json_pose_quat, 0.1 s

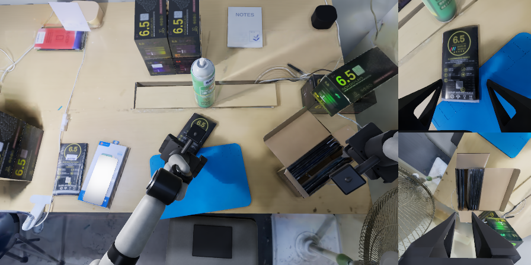R 376 -284 220, -1 -1 -100, 78 63 -1, 32. L 424 106 33, 50 -15 -86, -51 -85 -15, 89. Camera 267 35 750, 29 5 -96, 6 -100 -4
{"right": {"position": [0.376, -0.284, 0.220], "rotation": [0.004, -0.432, -0.902, 0.005], "gripper": 0.032}, "left": {"position": [0.424, 0.106, 0.033], "rotation": [0.000, 0.924, -0.273, 0.268], "gripper": 0.089}}

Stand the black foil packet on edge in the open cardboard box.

{"left": {"position": [0.421, 0.112, 0.026], "rotation": [0.003, 0.925, -0.268, 0.268], "gripper": 0.090}}
